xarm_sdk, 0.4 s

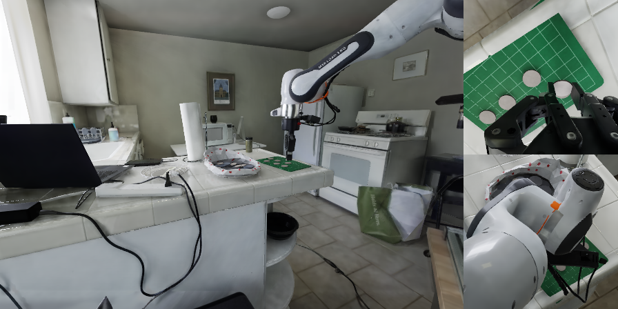R 593 -77 45, 0 2 -100, -55 84 2, 29. Camera 230 694 237, 65 -73 -21, -75 -67 -2
arm.set_servo_cartesian([593.5, -77.4, 45.0, 178.9, 0.5, -146.7])
arm.set_gripper_position(277)

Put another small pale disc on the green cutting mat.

arm.set_servo_cartesian([569.3, -93.7, 26.8, 180.0, 0.1, -147.9])
arm.set_gripper_position(180)
